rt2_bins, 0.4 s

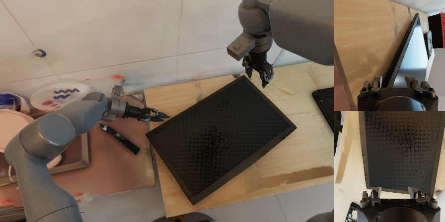R 502 -335 297, -8 -32 -95, 91 37 -21, 59. L 535 -13 59, -15 -86 -49, -21 -45 87, 52. Camera 129 56 927, 45 -9 -89, -19 -98 0

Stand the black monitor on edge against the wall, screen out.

0 128 128 128 128 128 128 108 124 127 118 118 132 121 129
